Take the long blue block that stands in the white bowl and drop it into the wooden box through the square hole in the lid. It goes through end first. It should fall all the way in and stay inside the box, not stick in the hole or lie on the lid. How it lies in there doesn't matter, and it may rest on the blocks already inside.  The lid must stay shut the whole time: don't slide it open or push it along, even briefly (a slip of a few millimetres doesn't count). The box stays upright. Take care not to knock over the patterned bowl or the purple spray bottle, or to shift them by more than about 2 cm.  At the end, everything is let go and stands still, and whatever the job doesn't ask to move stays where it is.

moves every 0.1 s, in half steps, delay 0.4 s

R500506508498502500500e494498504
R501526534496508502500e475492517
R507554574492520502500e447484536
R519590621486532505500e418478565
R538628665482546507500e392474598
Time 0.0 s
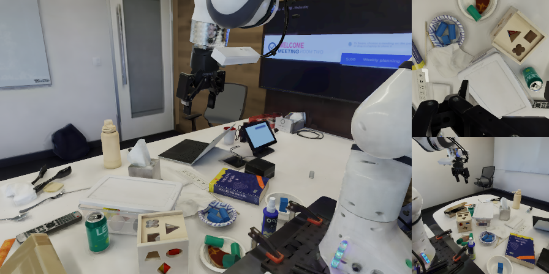C521 R496546412491599513434504425088e604454345

R567664694478556507500e377480635
R553628644482542505500e404488612
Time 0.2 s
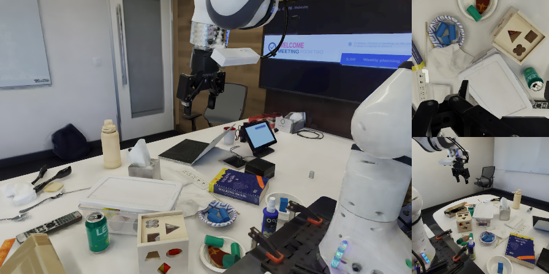C521 R497548415491599513432503427088e602453346

R580648649484546505500e407500634
R614666656486554505500e418516655
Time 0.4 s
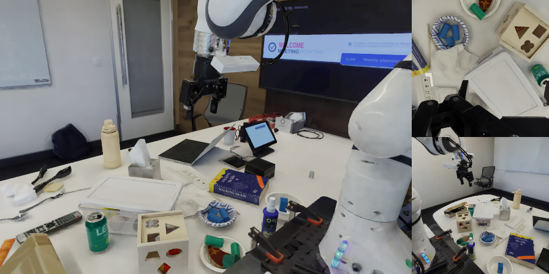C521 R499553422491599511427501432088e598452349

R668696670486566503500e427532685
R639654627490550500500e445532648
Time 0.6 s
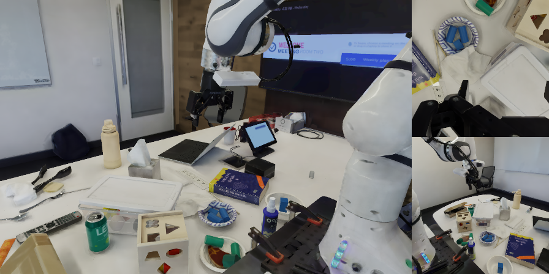C521 R504564436490599508418496443088e591450357

R668670612490552496500e460548662
R687674589492556496500e480562665
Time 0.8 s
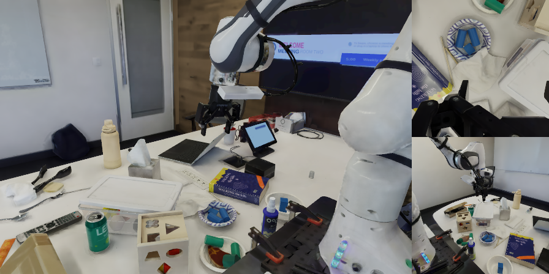C521 R513578449490599505410493457088e583450369

R640630565496542498500e493552626
R666642548496544494500e505564632
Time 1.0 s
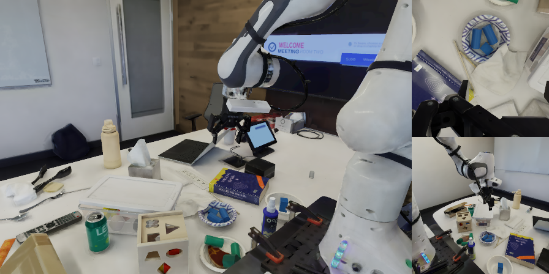C521 R528592460491600503404492473088e579452380

R675640528496544492500e517572627
R687638511498546492500e529578623
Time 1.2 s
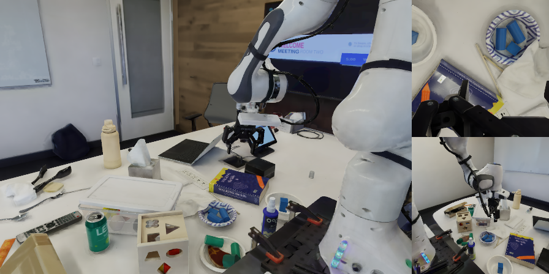C521 R537601465492600502402493483088e577455388

R672624500498540490500e532574607
R624590497498526492500e527558579
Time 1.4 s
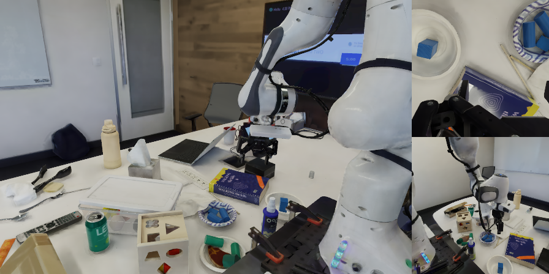C521 R554614469495600501400495498088e577460400

R566552504500514496500e514538546
R523520513
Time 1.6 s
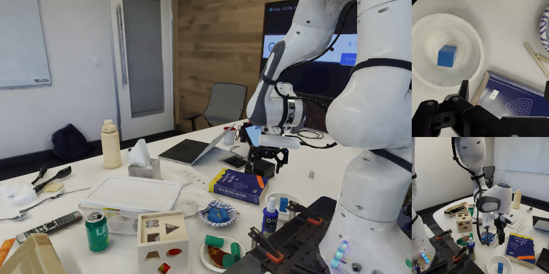C521 R564622470496600501400496507088e578463407

R503502518
R499496516
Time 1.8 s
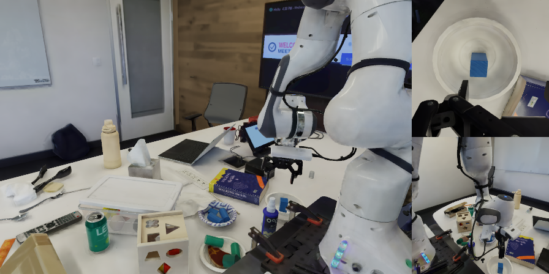C521 R578631468499600500402499518088e580468414

R498496512
R498496510
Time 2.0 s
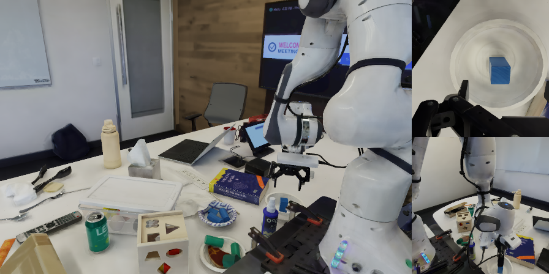C521 R584636467500600499403501523088e582471418

R498498508
R498498506
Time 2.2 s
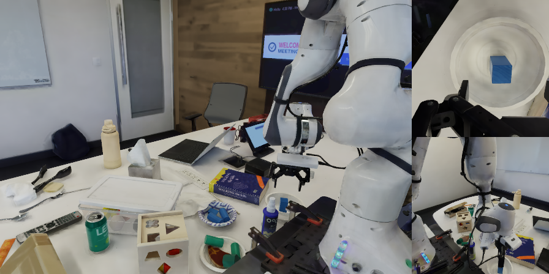C521 R584636468500600499403501523088e582472419

hold
hold
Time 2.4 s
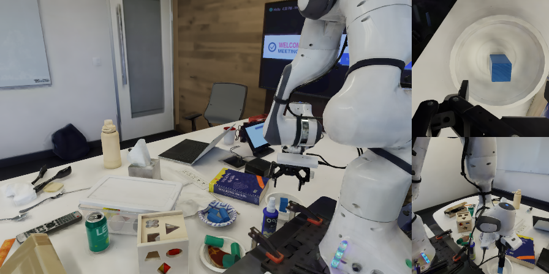C521 R584636469500600499403500523088e582472419

hold
hold
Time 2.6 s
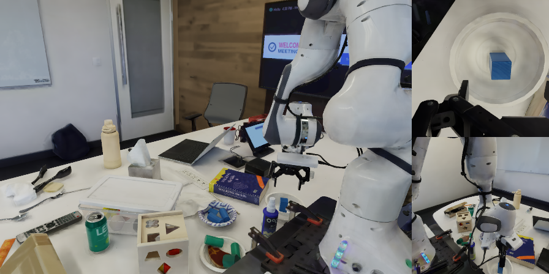C521 R584636469500600500403500523088e582472419

hold
R500520500500500500468
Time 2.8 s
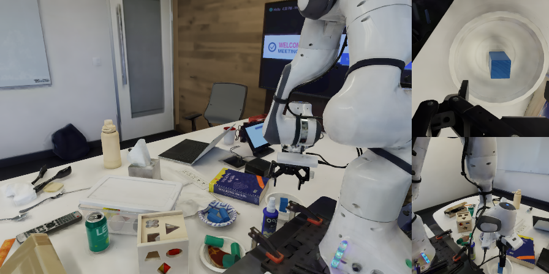C521 R584636470500600500403500522088e582472419

R498538502500498500468
R498568500500498500471
R500592502498498500481
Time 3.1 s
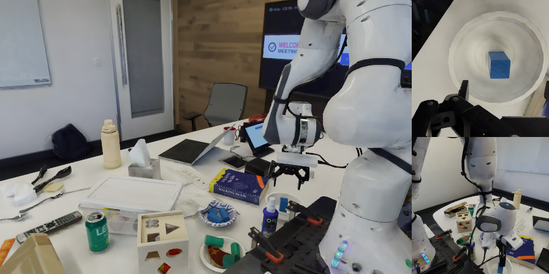C521 R583636470500600500402500522088e581472419

R504580502498498500490
R506572506
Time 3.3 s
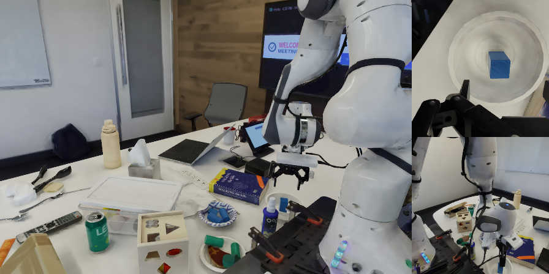C521 R583636470500600500402500522081e581472419

R506560508
R504544508
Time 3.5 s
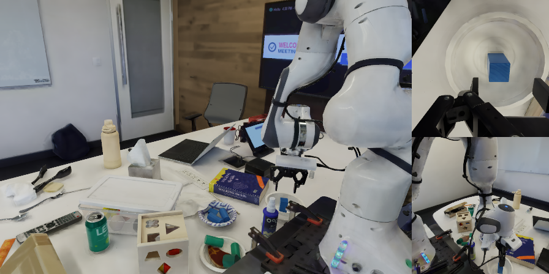C521 R582641469501600500402501521057e581476423

R504536508
R504526506
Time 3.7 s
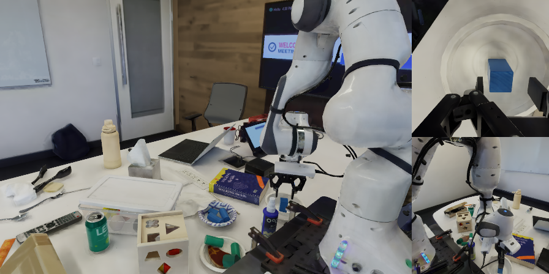C521 R582646469501600500402501521056e580480426

R504518506
R504512504
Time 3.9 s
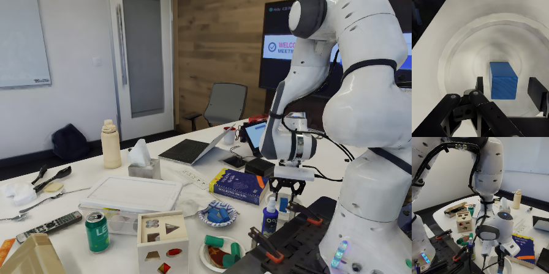C521 R583650469501600500402501520056e580483429

R502506504
R502504502
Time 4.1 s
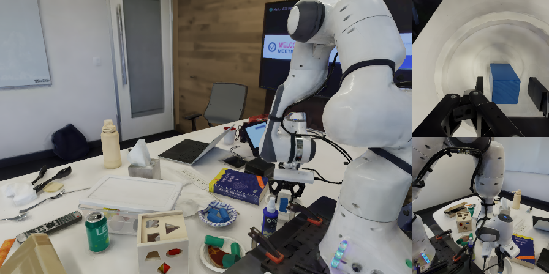C521 R583652469501600500402501520056e580485430

R502504502
R504504502500500502460
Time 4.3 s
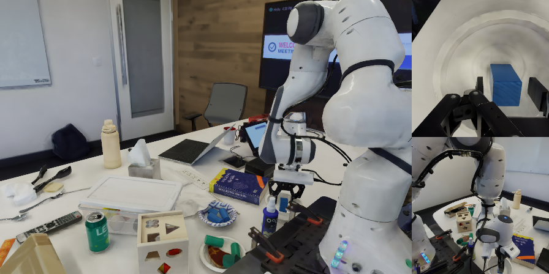C521 R583653469501600500402501520056e581486431

R504504502500500502460
R504502502500500502460
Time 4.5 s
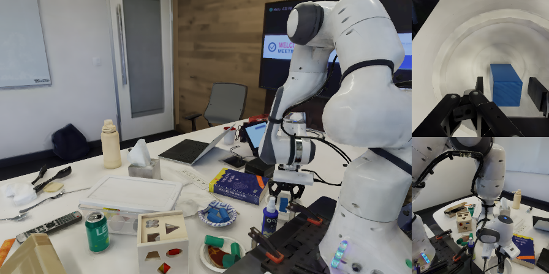C521 R583653469501600500402501520056e581487431

R502502500500498502460
R500500500500498500466
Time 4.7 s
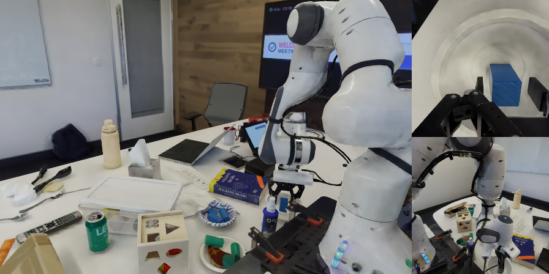C521 R583653470501600500402501520055e581487431

R498500500500498500470
R498500500500498500470
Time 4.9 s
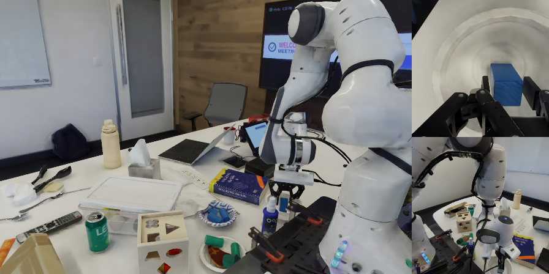C521 R583654470501600500402501521040e582487432

R498500500500498500470
hold
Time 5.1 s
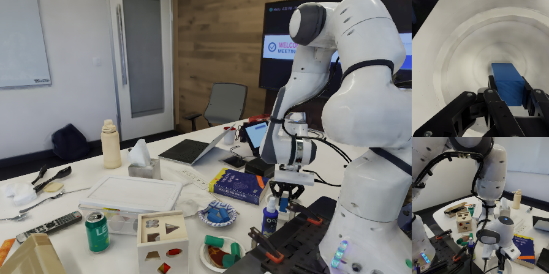C521 R583654470500600500402500521030e583487432

hold
hold
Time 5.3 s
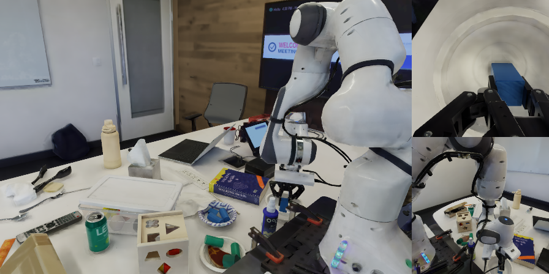C521 R583654470500600500402500520030e583487432

hold
R500478498
R500454498
